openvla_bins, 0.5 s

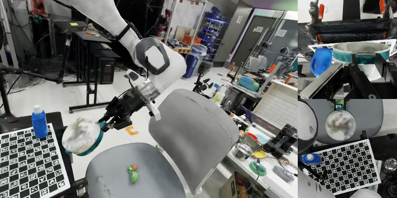R -155 89 500, -77 63 4, 42 56 -72, 36. Camera 657, 22 -85 -49

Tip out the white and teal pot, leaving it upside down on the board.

90 142 117 106 97 158 0
